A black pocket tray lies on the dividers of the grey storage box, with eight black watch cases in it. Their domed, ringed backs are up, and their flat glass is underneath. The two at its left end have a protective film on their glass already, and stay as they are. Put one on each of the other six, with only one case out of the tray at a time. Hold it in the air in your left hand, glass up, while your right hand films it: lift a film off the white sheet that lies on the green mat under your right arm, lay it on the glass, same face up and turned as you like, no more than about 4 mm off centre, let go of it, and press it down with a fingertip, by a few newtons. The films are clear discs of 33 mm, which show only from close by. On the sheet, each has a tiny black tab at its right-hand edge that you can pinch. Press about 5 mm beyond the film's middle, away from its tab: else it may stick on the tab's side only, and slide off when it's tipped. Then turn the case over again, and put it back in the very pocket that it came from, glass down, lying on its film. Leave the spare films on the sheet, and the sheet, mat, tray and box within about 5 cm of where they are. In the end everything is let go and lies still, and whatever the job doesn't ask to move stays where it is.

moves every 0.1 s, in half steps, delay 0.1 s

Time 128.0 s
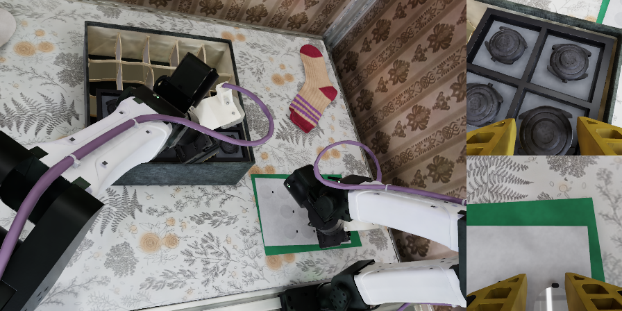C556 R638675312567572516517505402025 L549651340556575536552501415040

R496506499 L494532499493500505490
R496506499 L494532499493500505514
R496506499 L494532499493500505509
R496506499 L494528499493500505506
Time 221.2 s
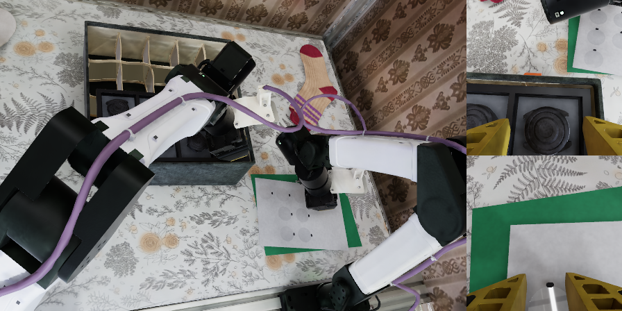C556 R635676330569572505504502400026 L566649343564574519527502404049

L484464548507528497500
L482508541498530502500
L482534511489524506500
L487532495487524505500
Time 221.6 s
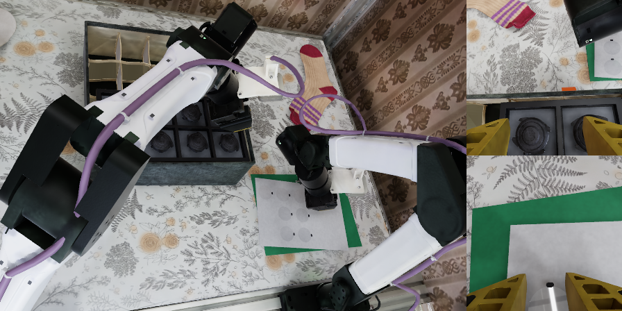C556 R635676330569572505504502400026 L565642354566572519518509402049

L493512495491522502500
L495498505494522499500
L491500504494518499500
L487506502492516498500
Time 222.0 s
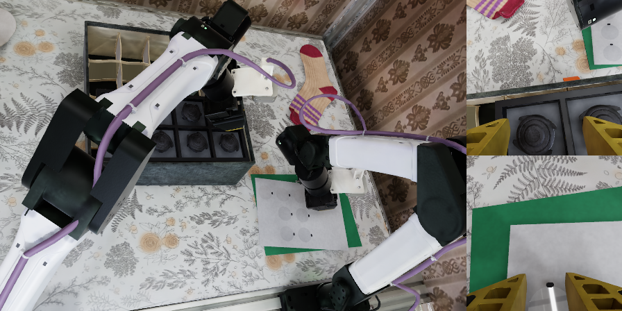C556 R635676330569572505504502400026 L565646356565575511509507401049

L489510496492514500500
L490508498492514498500
L492506500492512498500
L493502496492510498500
